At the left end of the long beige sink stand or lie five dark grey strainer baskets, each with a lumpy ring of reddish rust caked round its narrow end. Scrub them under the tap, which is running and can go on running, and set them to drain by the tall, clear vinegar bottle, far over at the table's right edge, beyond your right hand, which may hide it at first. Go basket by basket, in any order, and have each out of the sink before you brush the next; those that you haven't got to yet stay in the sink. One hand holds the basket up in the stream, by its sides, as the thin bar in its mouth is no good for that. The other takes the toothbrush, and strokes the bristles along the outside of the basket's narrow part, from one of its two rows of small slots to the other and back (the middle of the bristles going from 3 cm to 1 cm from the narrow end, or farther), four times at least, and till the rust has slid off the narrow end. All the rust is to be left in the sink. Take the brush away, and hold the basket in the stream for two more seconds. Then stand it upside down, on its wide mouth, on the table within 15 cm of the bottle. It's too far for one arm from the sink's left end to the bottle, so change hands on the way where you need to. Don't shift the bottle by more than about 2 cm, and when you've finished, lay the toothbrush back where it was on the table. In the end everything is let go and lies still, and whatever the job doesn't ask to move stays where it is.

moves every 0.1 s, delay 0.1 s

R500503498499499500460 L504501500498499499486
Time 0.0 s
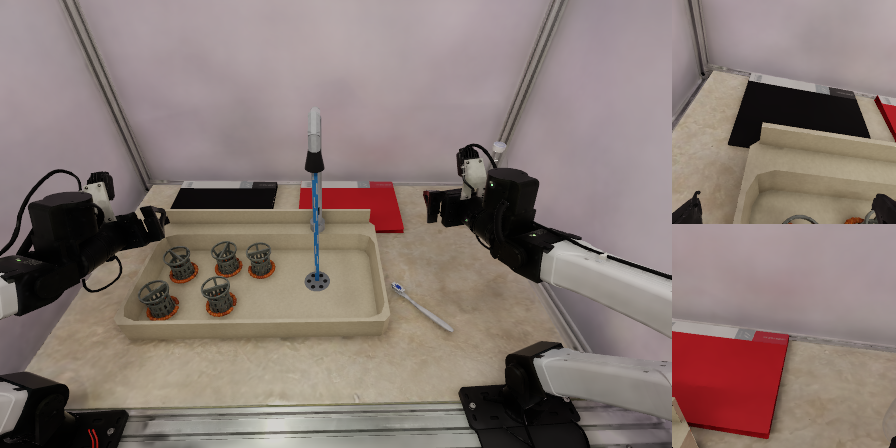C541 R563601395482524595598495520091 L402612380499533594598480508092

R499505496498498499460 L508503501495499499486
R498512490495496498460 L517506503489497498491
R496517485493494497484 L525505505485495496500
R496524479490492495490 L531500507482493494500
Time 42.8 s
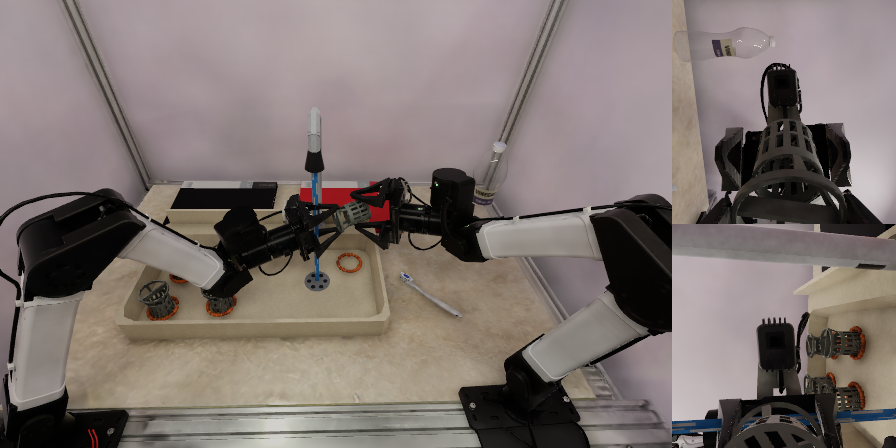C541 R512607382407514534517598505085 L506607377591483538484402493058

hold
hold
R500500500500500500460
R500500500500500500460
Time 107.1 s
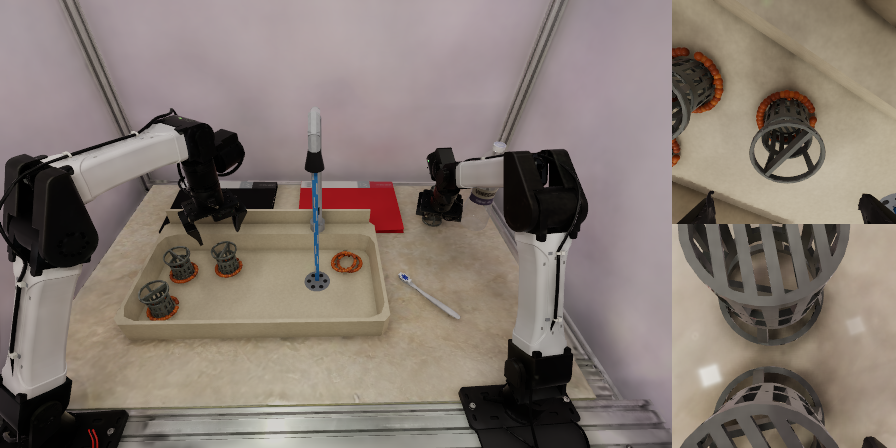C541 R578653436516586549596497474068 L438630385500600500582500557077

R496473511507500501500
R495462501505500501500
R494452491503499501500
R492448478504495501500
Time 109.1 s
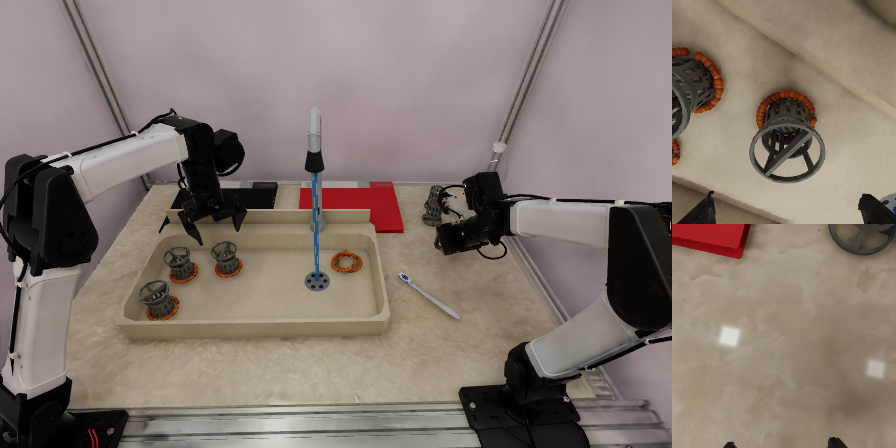C541 R570641393483582554595499530037 L438630385500600500582500557077

R481506459502478502500
R480507458502478502500
R481510457500479502500
R482512458498480502500
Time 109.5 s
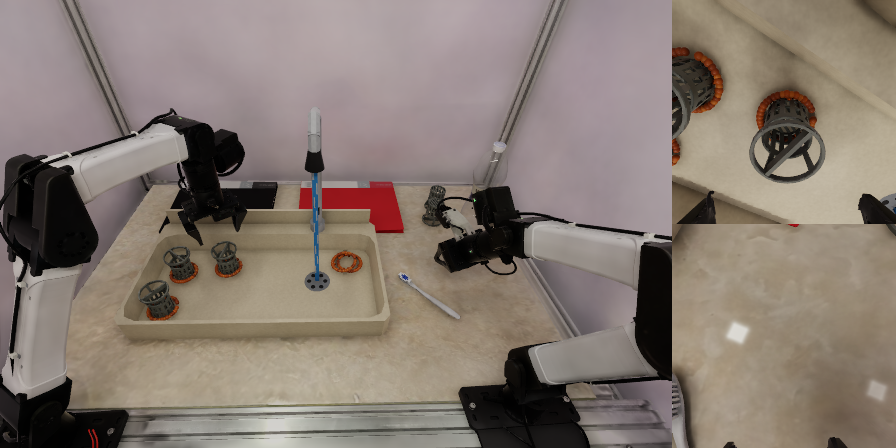C541 R568642382474580554589498546037 L438630385500600500582500557077

R484512463497482502500
R485512467497484502500
R487512469497486502500
R488511472497488502500
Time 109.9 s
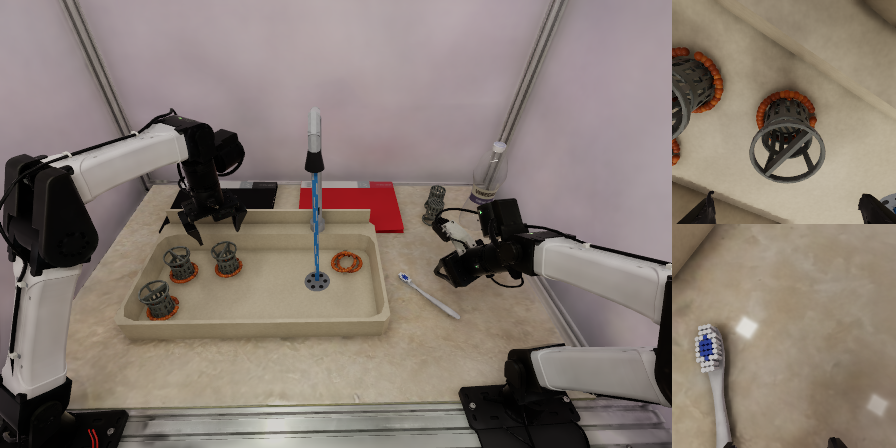C541 R565643374467579551582497558037 L438630385500600500582500557077

R489510476496490502500
R489511478496491502500
R489511478496492502500
R490511478496492502500
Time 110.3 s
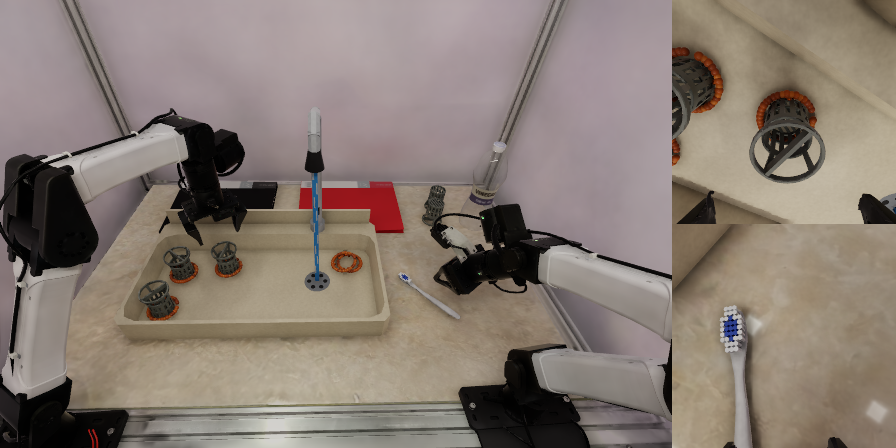C541 R564643371464579549578496563037 L438630385500600500582500557077

R490510478496492503500
R492510482496493503500
R492510484496494503500
R493509486496495502500
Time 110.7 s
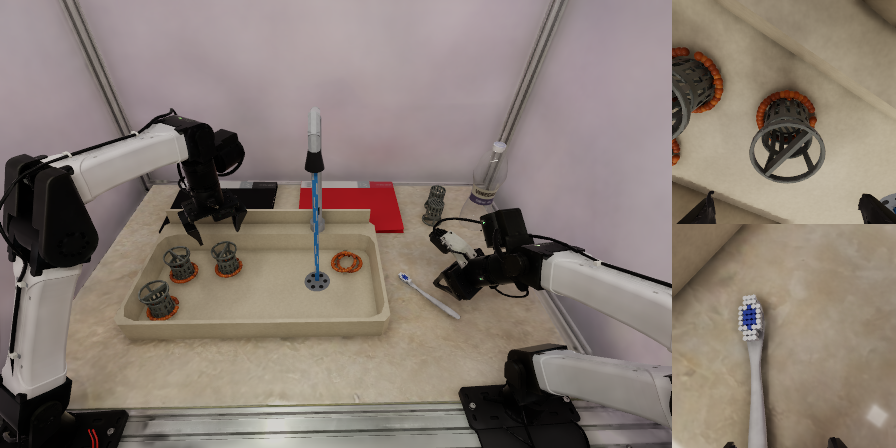C541 R563644368462579548575497566037 L438630385500600500582500557077

R494509488496496502500
R494508488496496502500
R494508489496497502500
R494507490497497502500
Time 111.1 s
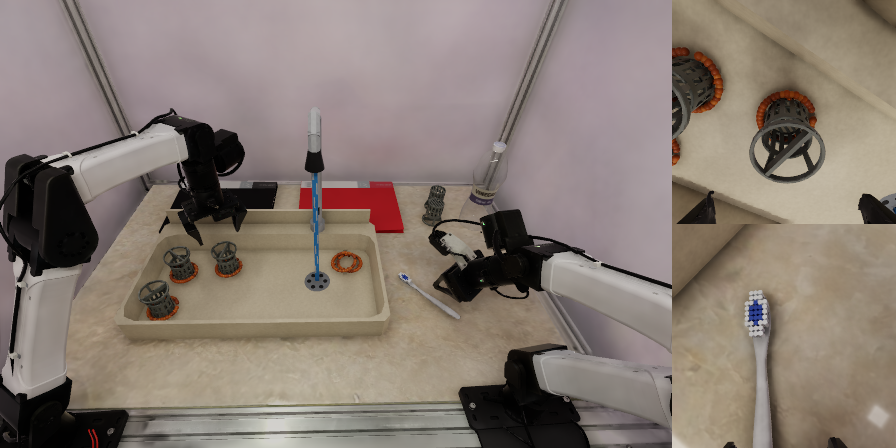C541 R563644367461579546574497567037 L438630385500600500582500557077

R495505493498498502500
R497502497
hold
hold
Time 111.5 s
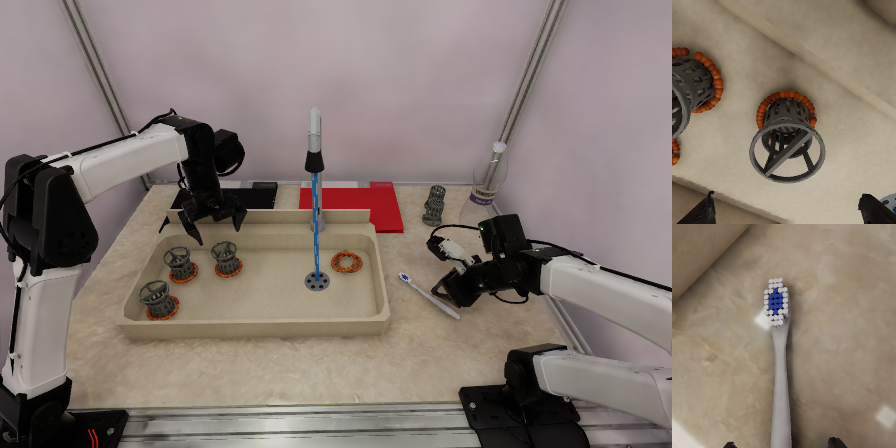C541 R562646364459580544573500569037 L438630385500600500582500557077

hold
hold
R500504501503501496495 L499506500
R500508500507501493495 L499512500
R500514501510502489500 L499523499
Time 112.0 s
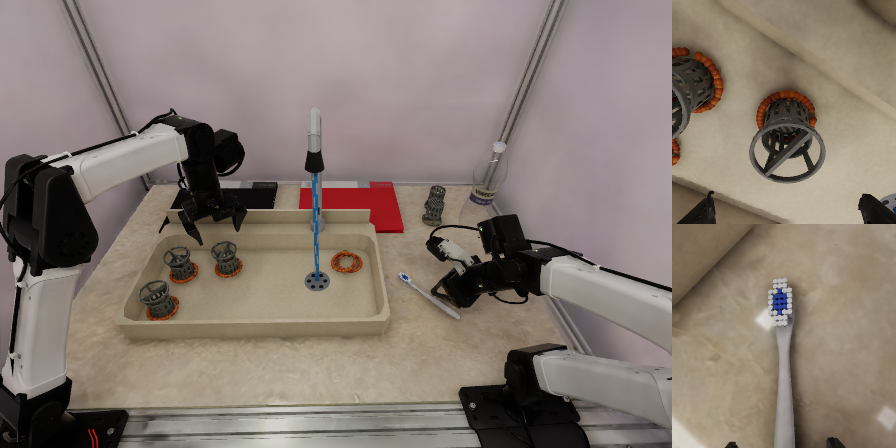C541 R561647363458580543571500570034 L438631385500600501582500557077

R504514506513504488500 L499530498
R506511511514506489500 L500529500
R507505514513507491500 L501519503
R507503516511507494500 L502513504503501498500
